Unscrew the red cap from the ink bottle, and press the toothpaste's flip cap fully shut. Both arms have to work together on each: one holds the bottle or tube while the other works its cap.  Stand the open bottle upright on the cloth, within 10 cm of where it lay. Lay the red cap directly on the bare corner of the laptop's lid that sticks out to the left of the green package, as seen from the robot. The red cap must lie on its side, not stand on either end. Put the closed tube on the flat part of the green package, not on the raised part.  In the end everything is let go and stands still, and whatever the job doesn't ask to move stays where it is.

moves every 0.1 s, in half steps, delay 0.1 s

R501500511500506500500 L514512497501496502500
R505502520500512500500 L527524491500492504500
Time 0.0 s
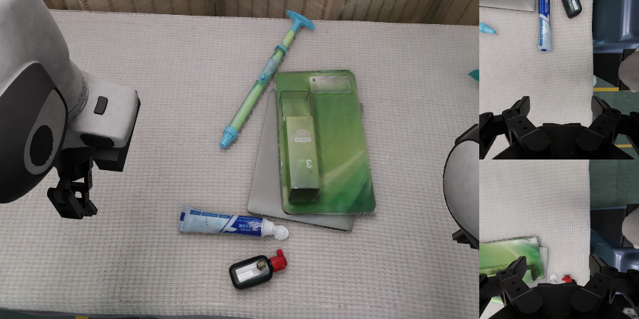C563 R576637301499600500493500400085e568550183 L453638308500600496491496401085e444550193

R506504535500522500500 L548544484500486507500
R508506551499530498500 L568562477500482507500
R510510559497534499500 L577572474500480507500
R512514565496536500500 L582578474499478505500
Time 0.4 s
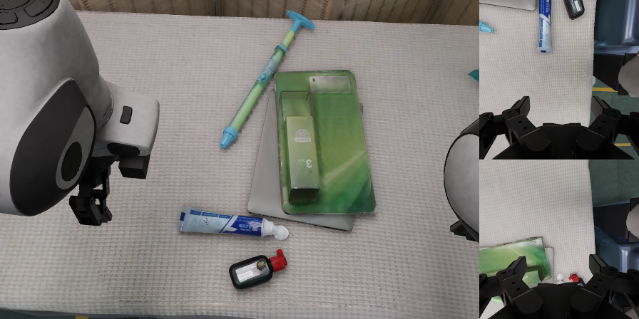C563 R576636304499600502483502401085e568550185 L458642306496600496496496400085e445550193

R514516568496536500500 L580578475499476505500
R512516569496536500500 L581580477499476505500
R509516564496534500500 L581580477497476506500
R506514559497532502500 L583582476497476506500
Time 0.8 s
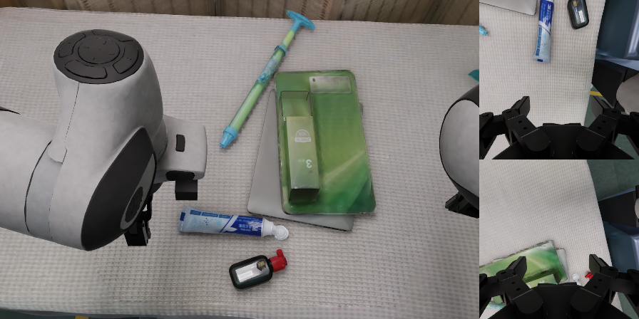C563 R579637311501600502467502406085e567546194 L469651303492600497506497400085e447550194

R503512554497528502500 L583582476497476506500
R502512543498522504500 L583582476496476505500
R499510535498518504500 L583582476494476506500
R498510529498514504500 L582582474494476506500
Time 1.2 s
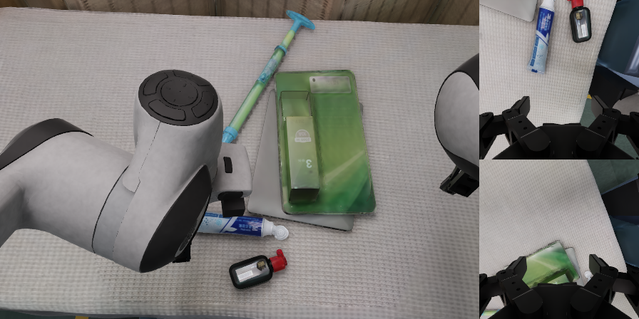C563 R580638318501600501455501411085e567544201 L481662299486599496517499401085e450547201

R497508523499512503500 L584582473494476506500
R497508518499508503500 L589580474493476504500
R496508514499506503500 L592578475493476504500
R495508512499504503500 L595578476493474504500
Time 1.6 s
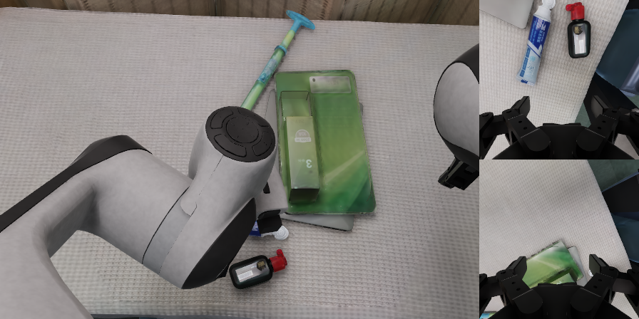C563 R580638319501600501453501412085e567544203 L491672295482598495527500404085e454545211

R495508512499504503500 L591578478493476504500
R495508512499504503500 L581574481494478506500
R497508511 L560560491494482506500
R500506507 L549552497496484505500
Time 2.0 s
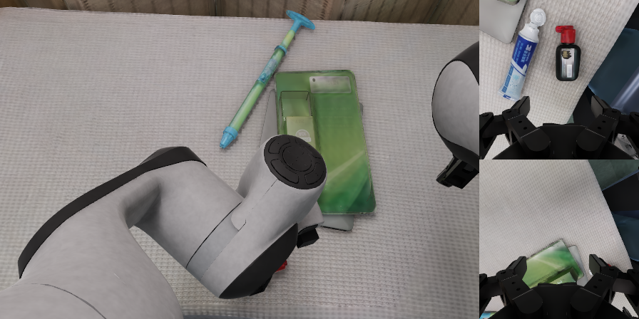C563 R580638320501600501452501412085e567544204 L501679291480598493536500407085e458543222

R500504504 L541546499496486505500
L537540500498488504500
L536538498498490504500
L531534498497492502500
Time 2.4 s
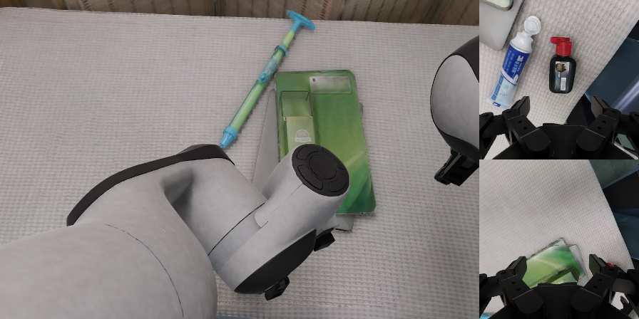C563 R580639321500600500451500413085e567543206 L507684290478597491541500409085e460544231

L529530498497492502500
L525528499497492502500
L522528499498492501500
L522528499498494501500
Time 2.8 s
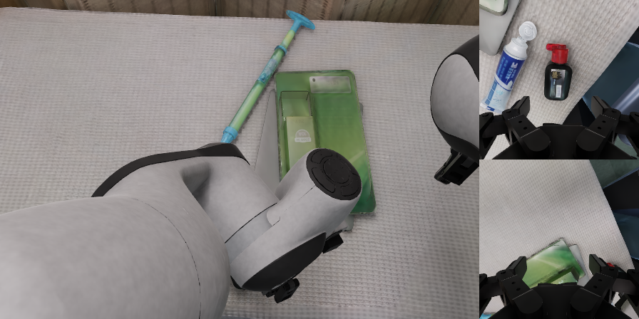C563 R580639321500600500451500413085e567543206 L510687289477597489544500410085e461544237

L521526497498494501500
L518522499
L514520501
L510516501
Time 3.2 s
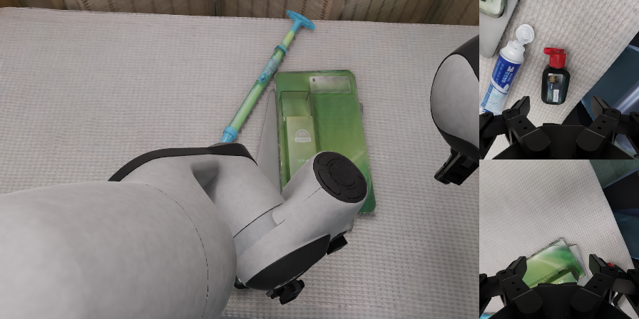C563 R580639321500600500451500413085e567543206 L511688289477597489545500411085e461545240

L508516502
L508514502
L508514502
L507514500
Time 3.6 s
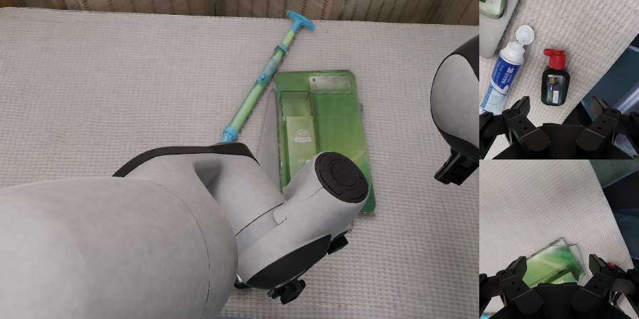C563 R580639321500600500451500413085e567543206 L512689289477597489546501411085e461545241

L507510500
L504506500
hold
hold
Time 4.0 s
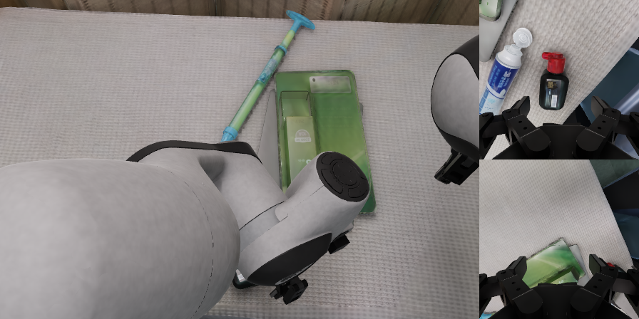C563 R580639321500600500451500413085e567543206 L513691289478597488547499411085e462546244

R498502497 L498496501
R498502497 L496496500
R498502497 L496496500
R498502497 L496496500
L496496500
L496496500
L496496500
L496496500
L496496500
L496496500
L496496500
L496496500
L496498500
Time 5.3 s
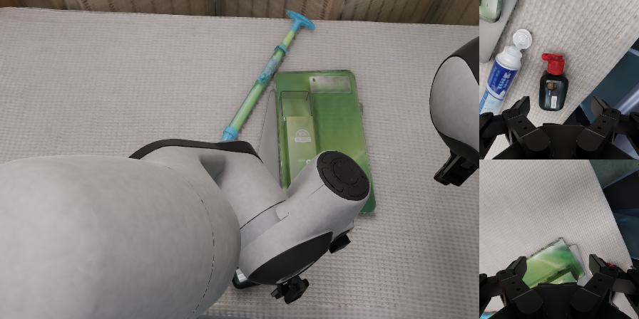C563 R579639321500600500452500413085e567544205 L513690289478597488547499411085e462546245

L495498499
L495500496
L495500496
L496502498
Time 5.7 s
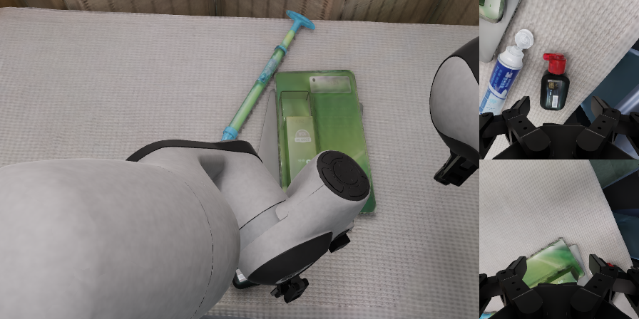C563 R579639321500600500452500413085e567544205 L513690289478597488547500411085e462546244

L499500498
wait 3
L501500502500506500500
L501500506500512500500
L497514511500522500487
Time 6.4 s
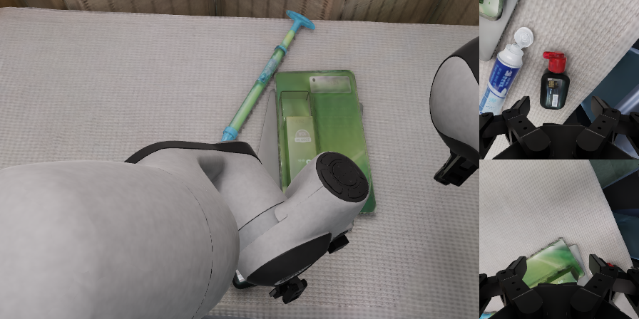C563 R579639321500600500452500413085e567544205 L512690289477597488546500411085e462545244

L496528516500530500487
L492550509497524499487
L492572502494516497500
L494586494490506494500
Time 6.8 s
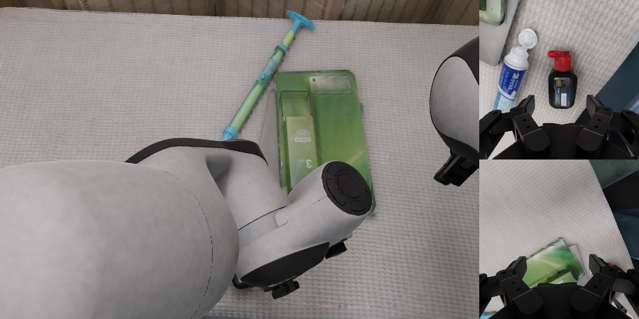C563 R579639321500600500451500413085e567544205 L509692292473596496533505406072e462546247

L498592488489500493500
L504582486490496494500
L508570486492496493500
L512550489493496495500
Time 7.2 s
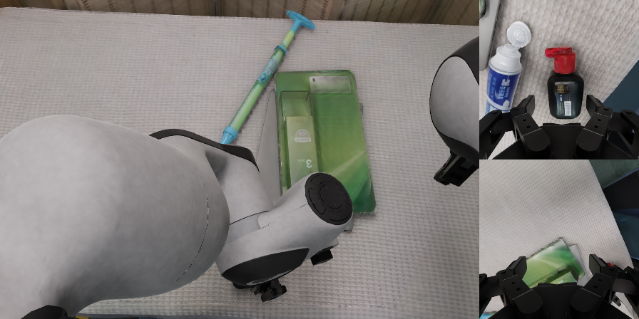C563 R579639321500600500451500413085e567544205 L507700291474596494532503405072e462548254

L515534494495496496500
L514524497496496498460
L514520501498496497460
L514520501496496498460
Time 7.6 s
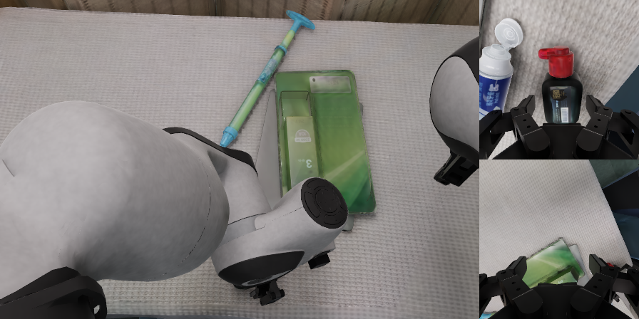C563 R579639321500600500451500413085e567544205 L507703290474596493532502405063e462550257

L513520502495496496460
L512520500495498496460
L512520498495498496460
L512520498495498496460
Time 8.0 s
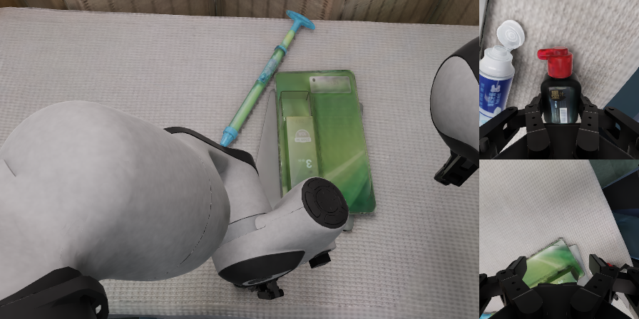C563 R579639320500600500451500413085e567544205 L507703291474596494533502406045e462550257

L512520498495498496490
L512520498495498496490
L512520498495498496490
L512520498495498496490
L514508497497498490490
L519496496497500483490
L524468493501502469490
L522440490503504457490
L509428492509506451490
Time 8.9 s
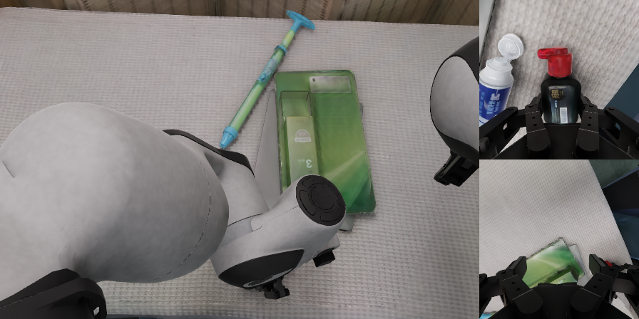C563 R579639320500600500451500413085e567544205 L512702290484598492533498406045e462549255

L492422502519508452490e491460316
L483434507526508453490e493470338
L488448507528508452490e489480375
L498462501527510450490
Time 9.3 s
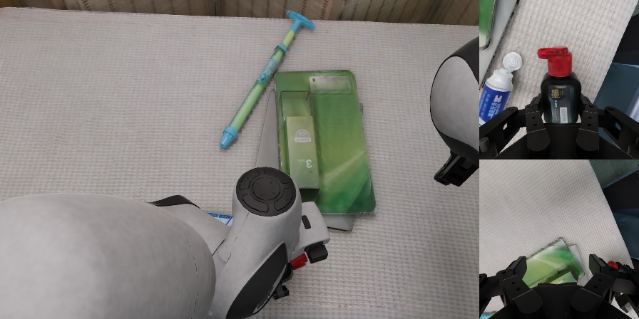C563 R579639320500600500451500413085e567544205 L516695289510599494531491405045e461545241

L507472500523510448490
R485504490498506501489 L512480500521510444490
R470510480498510501489 L517484502522510441490
R447516468500516500490 L523486503522508441490
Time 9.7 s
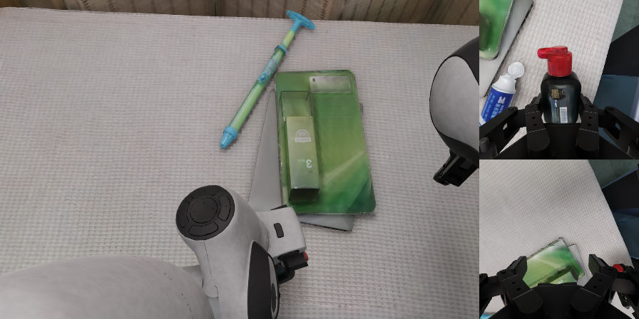C563 R579639320500600500450500413079e567544205 L516692288530596500526492404045e461544234

R429520456502520499500 L531484505522508441490
R421520446502524499500 L541484507519508441490
R418520441503524498500 L545482511518506443490
R421520442505524497500 L540482518519504448490
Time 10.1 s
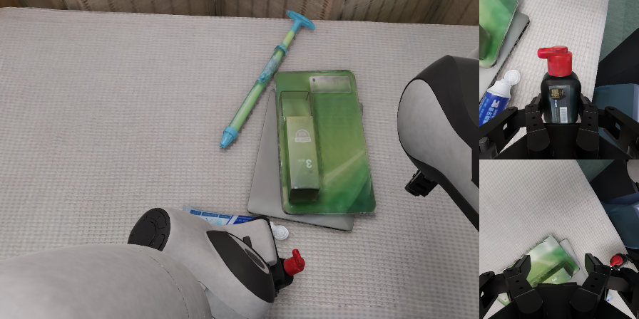C563 R568642315499600498441497419074e566544202 L517692286550586504521492403045e460544235

R423520442505526497500 L532486519515502454490
R424522444505526497500 L524492514513502458490
R426524448507526496500 L521498509514502460490
R427524449507526496500 L519500510514502460490
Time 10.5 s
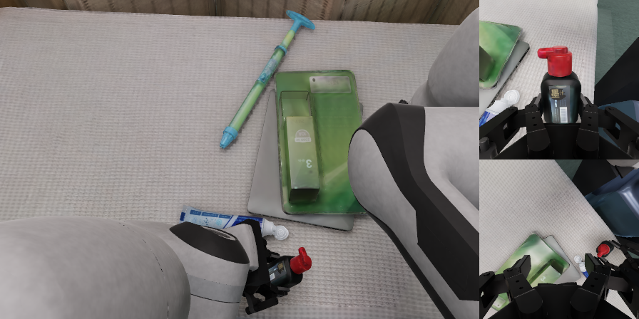C563 R554645305499600497430497429074e564547193 L522690287569572507516493402045e459544238

R427524449508526498500 L520502511514502460490
R427524452508526498500 L520502514514500460490
R428526454508524498500 L519502517514498460490
R431534456510524497500 L520506519514498460490
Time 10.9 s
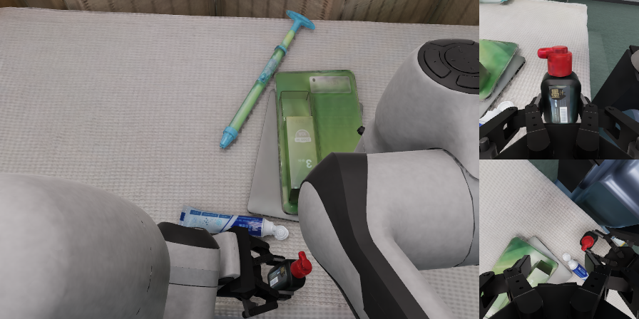C563 R543648298499600496422497437074e563549188 L524691286580560506512494401045e458545244

R435544459510522497500 L520508519516496459490
R439550461508522498500 L518510520516496459490
R454568471508516498500 L514520520515496462490
R467580479508512498500 L512526521513498467490
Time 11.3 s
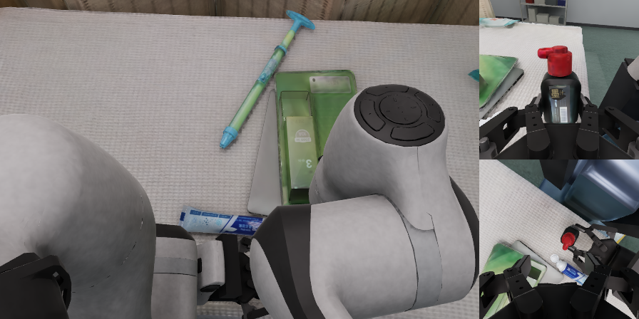C563 R532654291499600497416497447074e562550184 L526691285590544507510495401045e458549257

R477590488506508499500 L511530524513500470490e492572631
R483596494503504498500 L511528528513498474490
R486594499 L511526528513498479490
R483586503 L510520526512498481490
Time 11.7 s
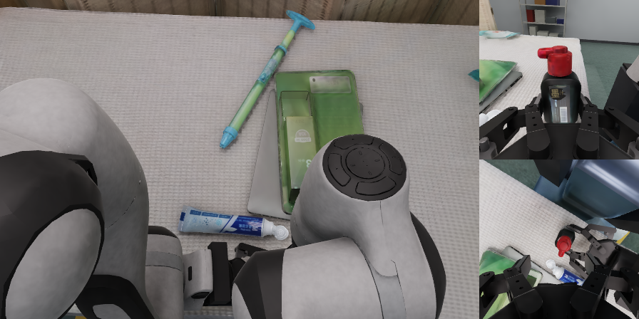C563 R529665288500600500413500450074e561550186 L526695285594533507509495401045e457556271

R484576504 L511510524511498487490
R485564506 L508500526512498489490
R488552507 L508494526511498491490
R491544508 L506490527511496491490
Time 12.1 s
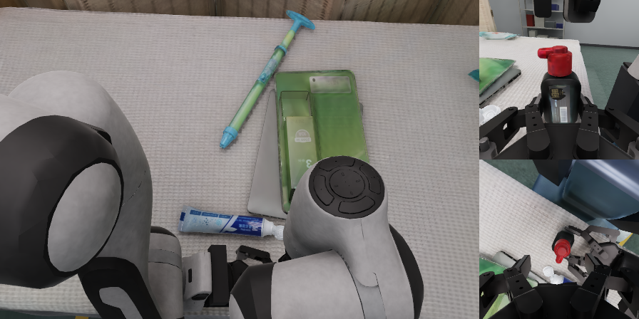C563 R528675287500600499413500450074e560547195 L527699285595530506508495400045e457561278

R493538508 L505490525511496491490
R495530507 L503492521509496492490
R496528509e480496530 L502498512507498496490
R496528509e478496531 L502502503
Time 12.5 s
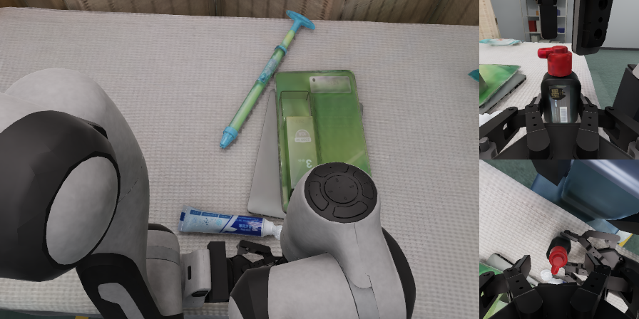C563 R527678287500600499413500450074e559546199 L527697288596526509510499400045e456561279

R499530510 L503502498
R499528510 L503500498
R499524510 L503498498
R499520510 L503498498
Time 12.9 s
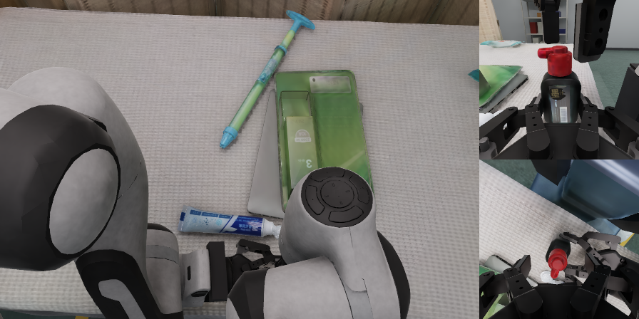C563 R527680287501600499413500451074e558545200 L527698288596526510510500401045e456562280

R497518511 L501498497
R497514511 L501498497
R498514508
R498510504
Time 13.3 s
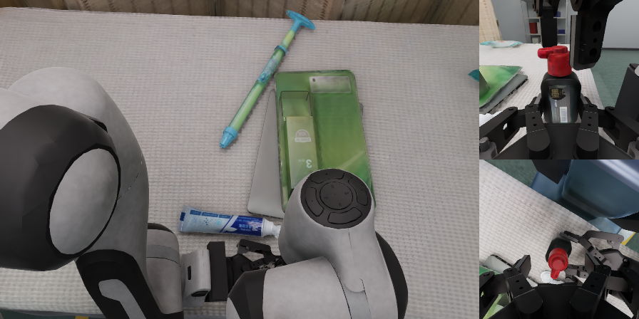C563 R527682288501600500413501451074e557545203 L527697288596526510510500400045e456562280

R498504504
hold
R497496502
R497494502
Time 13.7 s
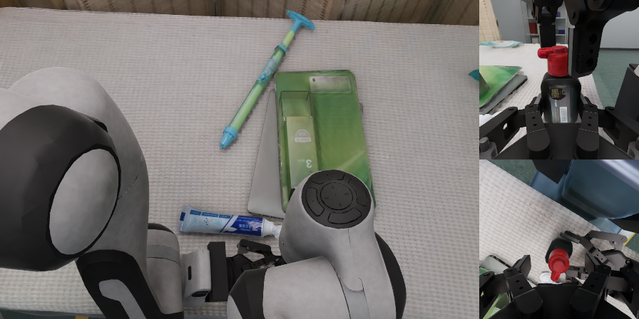C563 R527683288500600500413500450074e557545204 L527697288596526509510500400045e456562280

R497494502
R498496501
hold
hold
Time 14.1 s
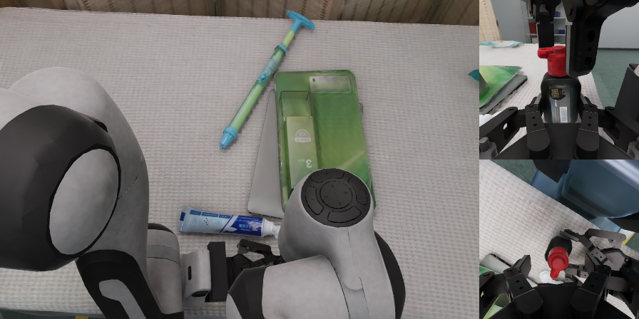C563 R527683288500600500413500450074e557545204 L527698288596526509510500400045e456562280

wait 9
R501498497500500500460
R502498499500500500460
R500498500500500500460
R500498500500500500460
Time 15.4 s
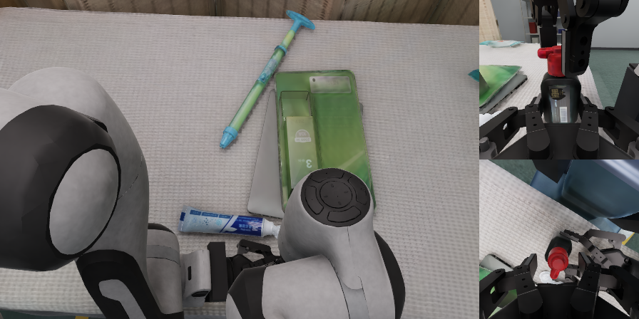C563 R527683288500600500413500450050e557545204 L527698288596526509510500400045e456562280

R500498500500500500460
R500498500502500499468
R501498502502500499473
R501498502502500499473
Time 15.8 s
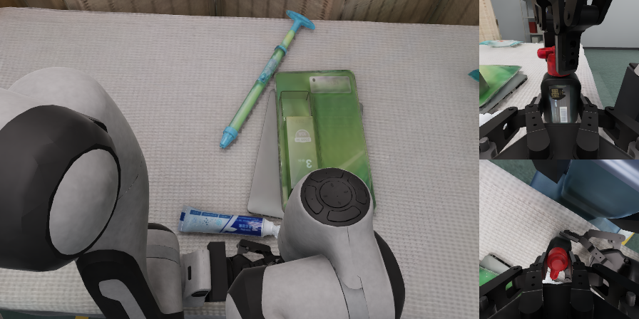C563 R527683288500600499413500450027e557545204 L527698288596526509510500400045e456562280

R501498502502500499473
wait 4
R501500497500484500490 L501504497
R500500496500468500490 L501508497
R500500496500428500490 L501514497
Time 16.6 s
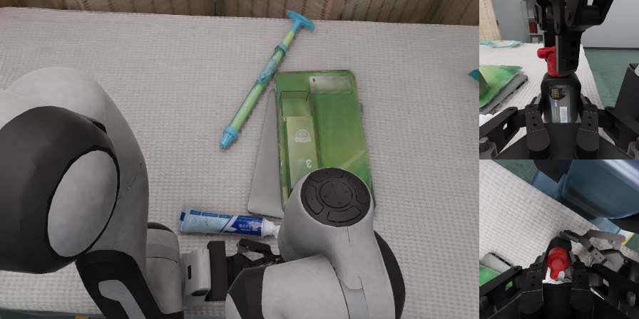C563 R527682288500600500415500447027e557545204 L527697288596526509510500400045e456562280

R501500497500394500490 L502518499
R502500499502370499490 L503518501
R501500502502360499490 L502518503
R499502503502356499490 L500520504
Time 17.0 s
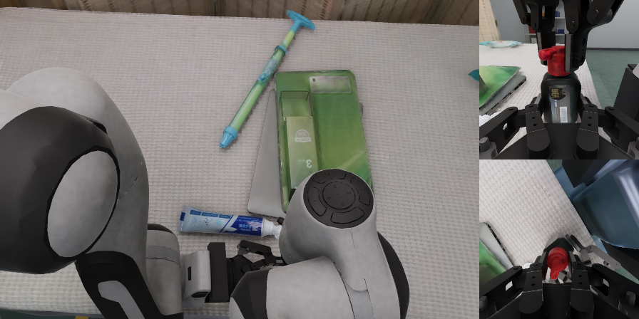C563 R527682287499600499453499412027e559544204 L528697287596526509509500400045e456562280

R498504504502354499490 L499522505
R498506504502352499490 L497522506
R496508505502352499490 L495524507
R496512505502352499490 L495522507
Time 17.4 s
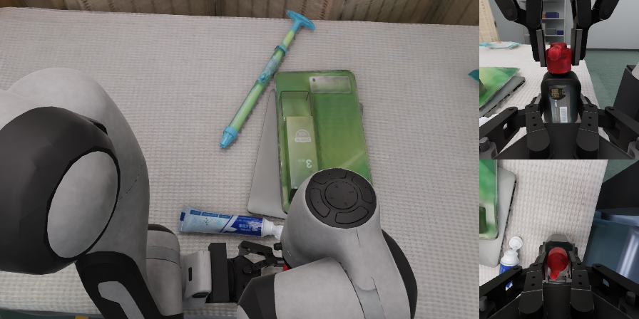C563 R527681287499600500535500406027e564544205 L528697287596526508509500400045e456562280

R498514504502352499490 L500520507
R499518503501352497490 L501518506
R504520502501352497490 L503516505
R504512502501396497490 L504512507
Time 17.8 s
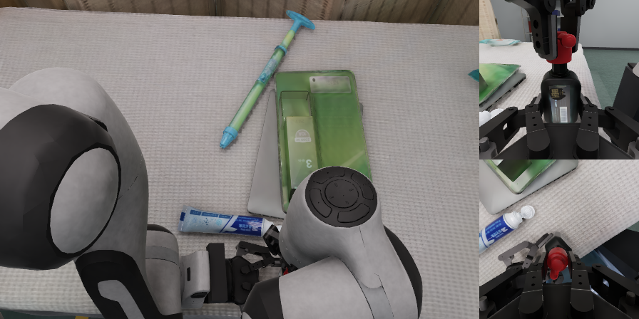C563 R526679288499600500586501449027e568543206 L527698287596526509509499400045e456562280

R504502502501440497490 L504508507
R503492501500474496490 L503508505
R503484501500488496490 L502508503
R503480501500492496490 L502506503
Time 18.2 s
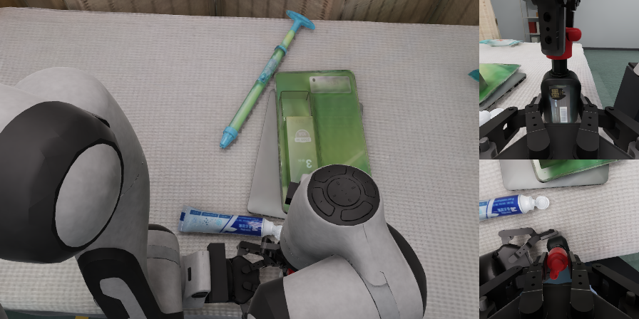C563 R527679288498600500598502479027e570543206 L527699288596526509509500400045e456563281

R503476501501494497490 L502506503
R503478501501494497490 L502506503
R503478501 L502506503
R505480501 L500508500
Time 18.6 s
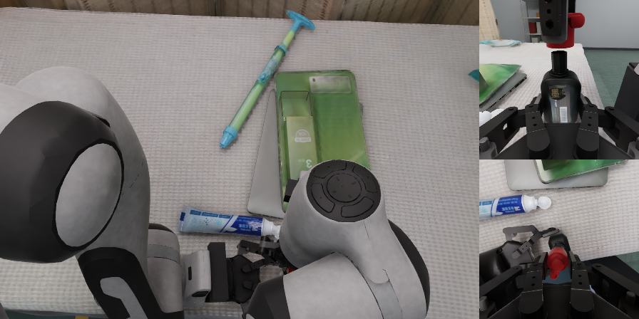C563 R526676288499600500598501481027e571544204 L527699288596526509509500400045e456563282

R508482502 L499508498
R508490502 L498508497
R508494502 L498506497
R508498502 L498506497
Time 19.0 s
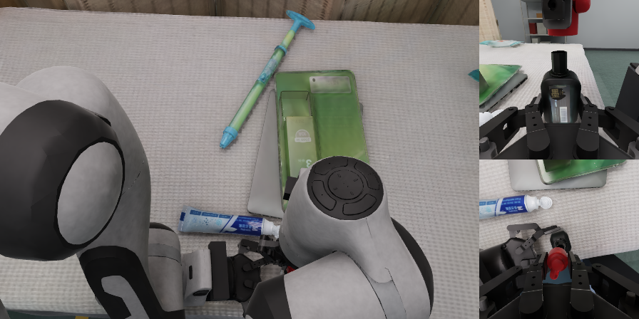C563 R526673288498600500598502481027e572544201 L528699289596525509510500400045e456564282

R508500502 L498506497
R508502502 L497506495
R508502502 L497506495
R508502502 L498506497
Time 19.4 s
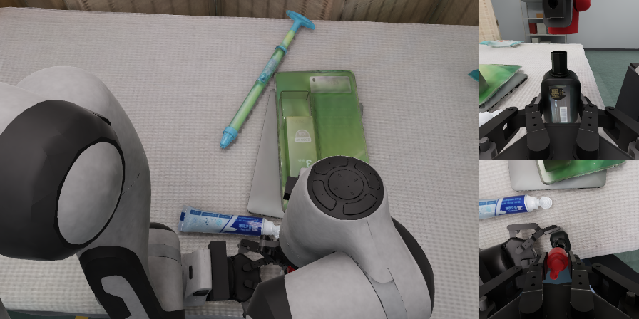C563 R526673288499600500598501481027e573544201 L528699289596525509510500400045e456564282

R505500501 L497506495
L497506495
L497506495
L497506495
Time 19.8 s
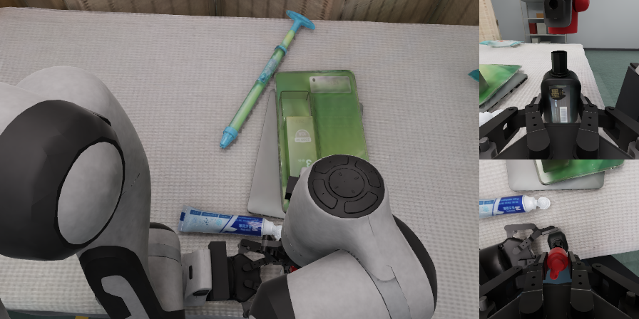C563 R527673288500600500598500483027e573544201 L528699289596525509510500400045e456564282

L497506495
L497506495499500503537
L498506497499500503537
L497506495499500503537
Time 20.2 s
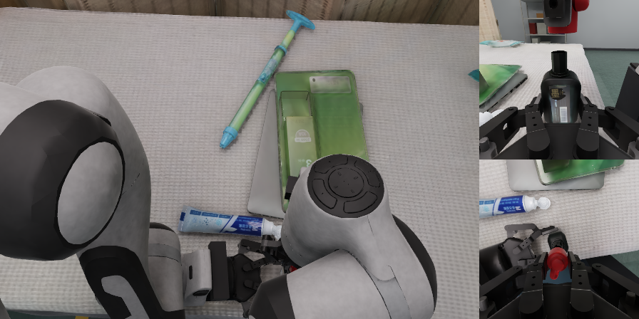C563 R527673288500600500599500483027e573544201 L528699288596525509510500400048e456564282

L498506497500500500530
L499500498500500500517
hold
L500494500
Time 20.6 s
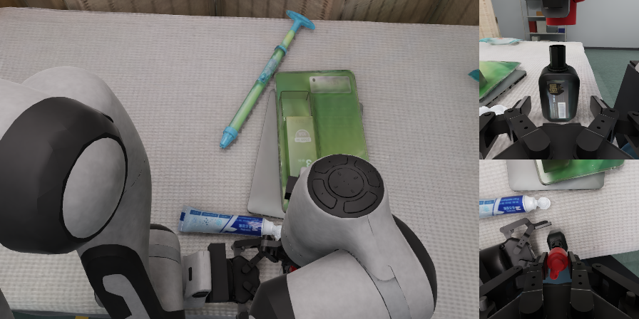C563 R527673288500600500599500483027e573544201 L527701288596526509510499400082e456564283

L500492500
L500492500
L500492500
L500492500
L500492500
L500492500
L486480499
L469470499
L447452500
L428436495
R497502506502504496490 L415424500496498505500
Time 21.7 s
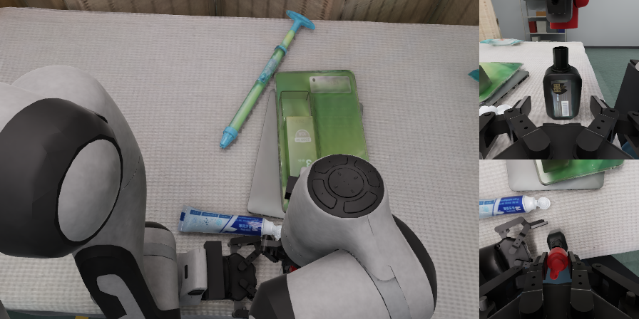C563 R527673288500600500598500482027e573544201 L524699289596526509509501400082e455562281

R495502512503508494490 L410418508494496510500
R495504515505510493490 L417422508494496513500
R492506523507514489490 L419424512495498519500
R493510532511518487490 L418428514492498523500
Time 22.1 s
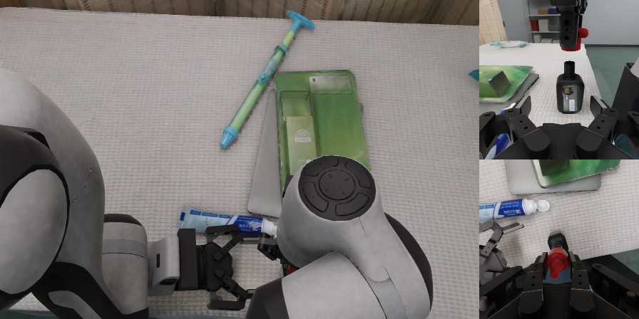C563 R526672289503600503597498478027e572544201 L513689292595530510510501401082e450552265

R492512539513522486490 L416430518493498527500
R492512534510518490490 L431444512494496522500
R490514538510518490490 L426448512494496522500
R489514541512518489490 L421452511492496523500
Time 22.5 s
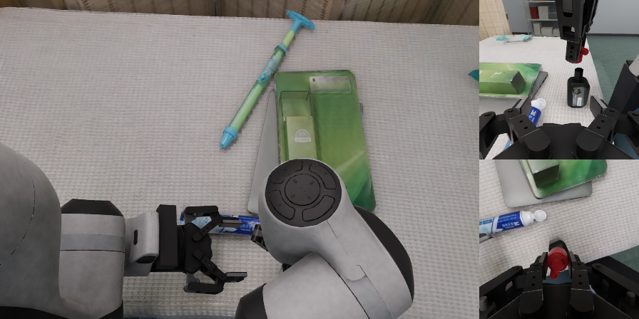C563 R526672292511599507595492469027e568544203 L505681297592539510510501401082e448545248

R486514545514522488490 L409454515492494526500
R487514537511516491490 L425462513494494522500
R484514537511518491490 L420466513496494521500
R485514538510518490490 L416470511494494522500
